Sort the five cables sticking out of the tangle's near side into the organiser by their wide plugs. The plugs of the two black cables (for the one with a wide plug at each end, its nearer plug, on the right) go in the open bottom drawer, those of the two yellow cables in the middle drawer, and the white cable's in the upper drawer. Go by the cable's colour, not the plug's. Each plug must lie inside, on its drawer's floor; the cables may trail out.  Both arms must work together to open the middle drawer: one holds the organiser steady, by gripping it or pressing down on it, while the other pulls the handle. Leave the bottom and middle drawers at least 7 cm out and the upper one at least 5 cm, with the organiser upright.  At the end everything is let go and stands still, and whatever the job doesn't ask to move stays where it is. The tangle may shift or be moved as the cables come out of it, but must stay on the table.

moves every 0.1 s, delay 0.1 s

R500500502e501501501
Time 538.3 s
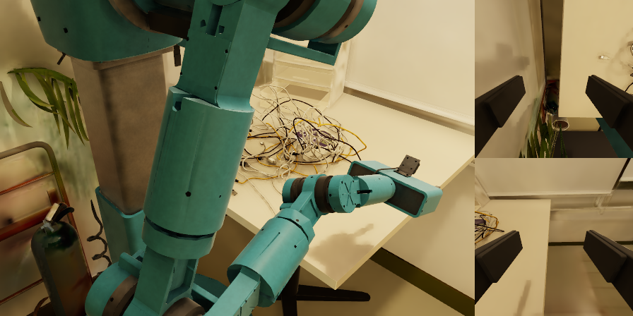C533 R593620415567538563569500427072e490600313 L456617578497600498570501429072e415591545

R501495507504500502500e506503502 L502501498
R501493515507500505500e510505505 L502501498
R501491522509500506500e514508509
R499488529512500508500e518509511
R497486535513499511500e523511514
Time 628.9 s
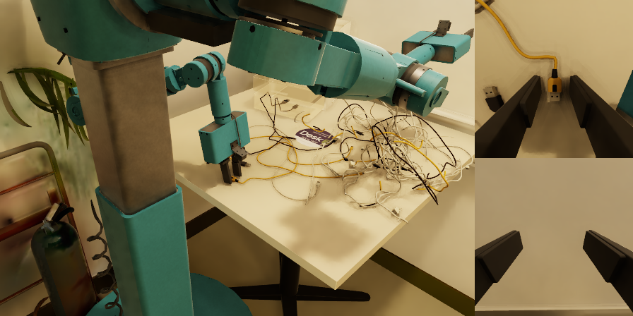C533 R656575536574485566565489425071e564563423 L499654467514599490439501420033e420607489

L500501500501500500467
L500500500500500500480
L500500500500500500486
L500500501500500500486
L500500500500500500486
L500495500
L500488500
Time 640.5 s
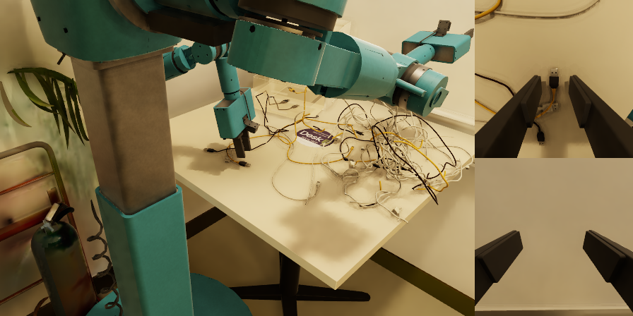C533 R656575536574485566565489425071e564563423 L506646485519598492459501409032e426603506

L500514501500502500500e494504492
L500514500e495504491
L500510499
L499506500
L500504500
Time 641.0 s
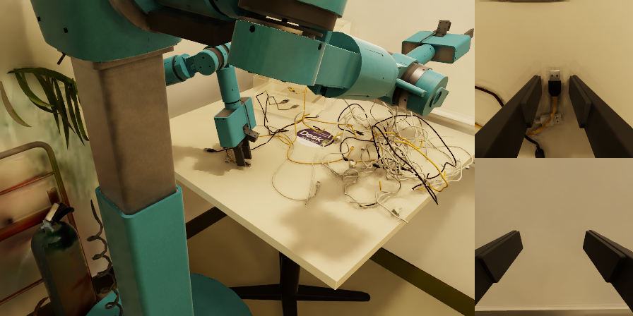C533 R656575536574485566565489425071e564563423 L507652485519598492457501410032e423604504

L500505500
L500505500
L500502500500500500468e499501493
L500500501500500500468e499501493
L499500499500500500481
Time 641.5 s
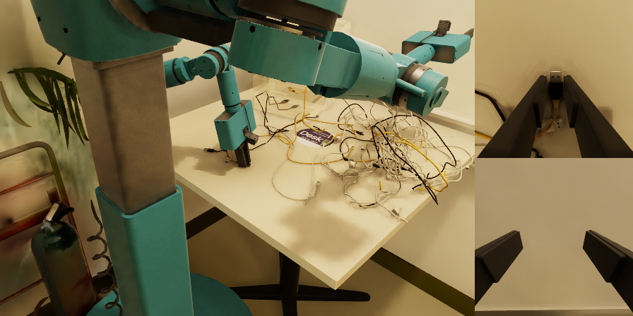C533 R656575536574485566565489425071e564563423 L507654485519598492457501410017e423605503

L500500500500500500485
L500500500500500500485
L500500500500500500486
L500495500
L500488500
L501486500
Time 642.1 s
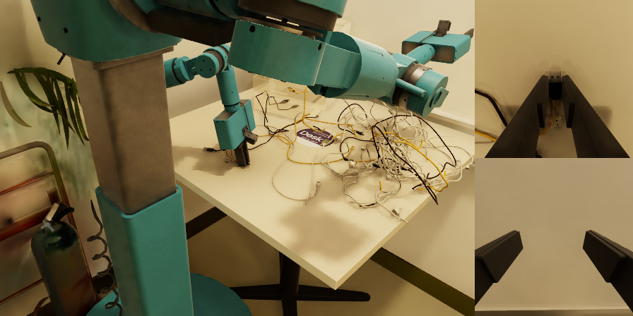C533 R656575536574485566565489425071e564563423 L506653485519598492457501410015e423605502

L501486500
L500490500
L500490500
L500488500
L501486500
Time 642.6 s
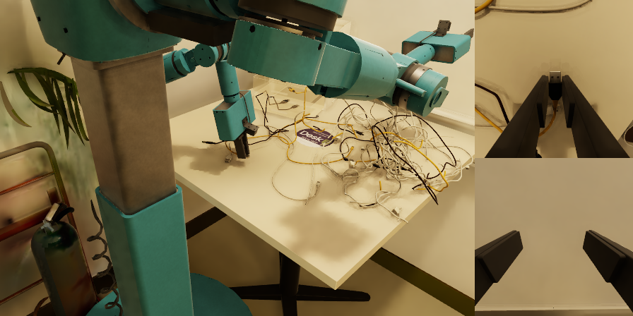C533 R656575536574485566565489425071e564563423 L506646485519598492457501410015e425604502

L501486500
L501490499
L501496500
hold
hold
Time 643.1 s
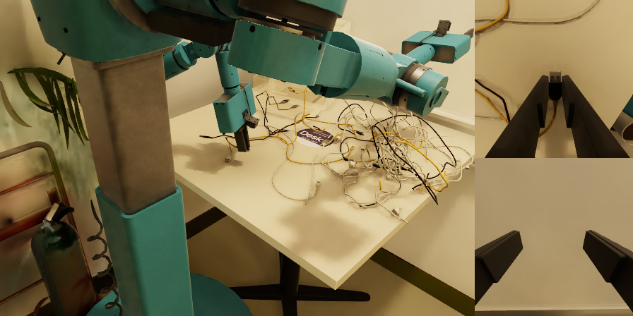C533 R656575536574485566565489425071e564563423 L506642485519598492457501410015e427603502

hold
hold
hold
hold
hold
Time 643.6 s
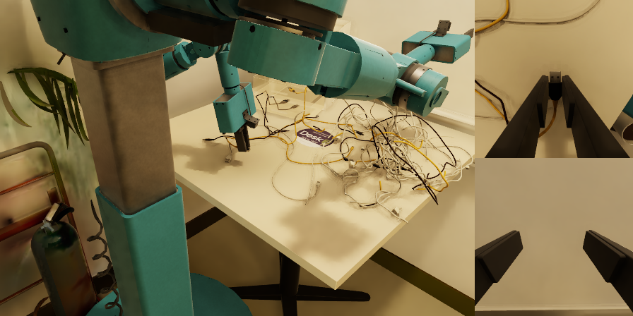C533 R656575536574485566565489425071e564563423 L506642485519598492457501410015e427603503

hold
L506498515502496500490e505496507
L522490556505484500490e517486525
L539475600508470499490e530472544
L545458624508462497490e537460554
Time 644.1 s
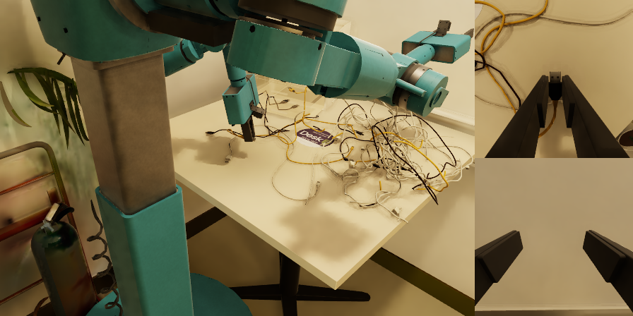C533 R656575536574485566565489425071e564563423 L513638502519598500475505403015e432598509

L540444624506462494490e534454554
L530442603504468493490e527456544
L517459564502480494490e516470527
L506483523501492497490e505489510
L501497504
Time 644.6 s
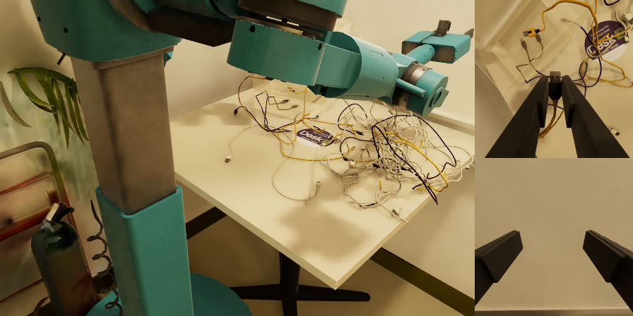C533 R656575536574485566565489425071e564563423 L528615552523595520530512405015e446579531

hold
hold
hold
L502501505500497500490e501498501
L509502518501489498490e504494503
L515502535501481495490e506490505
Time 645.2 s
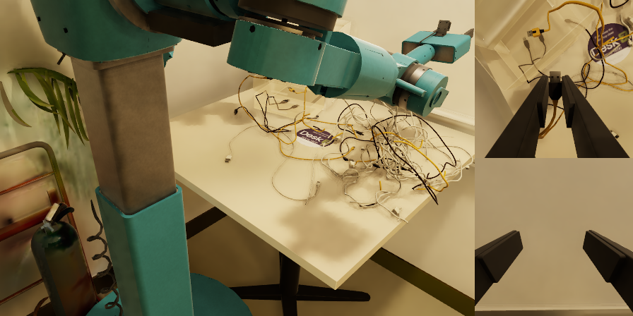C533 R656575536574485566565489425071e564563423 L529615555523595521536512407015e446578532

L517503547501475492490e507487507
L517503552501472491490e508485508
L514503552501473491490e509483508
L510503547502476492490e508484507
L507502537501481494490e507487505
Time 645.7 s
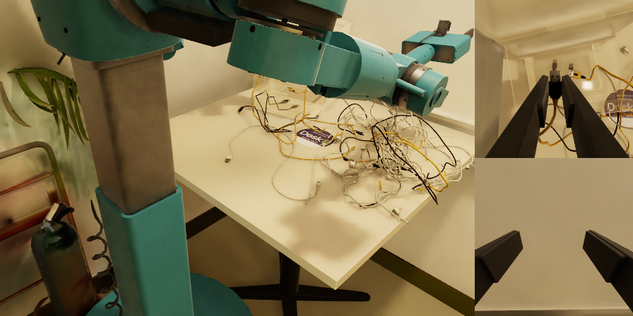C533 R656575536574485566565489425071e564563423 L537617581524590535577505436015e450571535

L504501522500489496490e504491503
L501500507500497498490e501498502
hold
hold
hold
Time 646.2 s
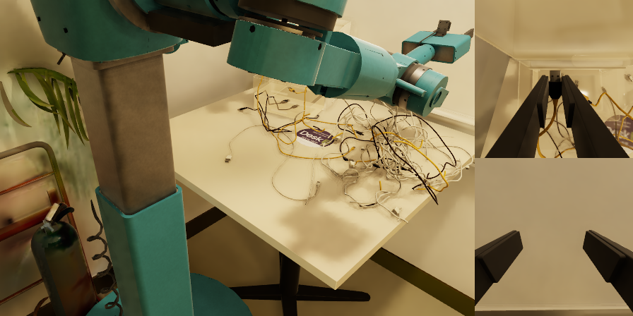C533 R656575536574485566565489425071e564563423 L539617589524589539585501447015e451568536

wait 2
L500506500
L500511501
L499514500
L500514500e495499509
L500514500e495498512
